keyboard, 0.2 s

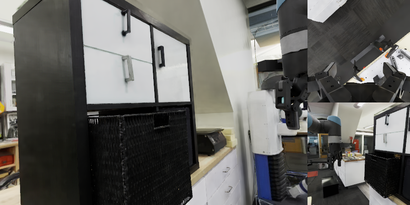R 333 57 402, 1 100 1, 97 -1 25, 85. Camera 370, 0 -4 100, 100 7 0

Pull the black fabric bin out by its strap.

> a4 r4 w10 i2 q1 j1
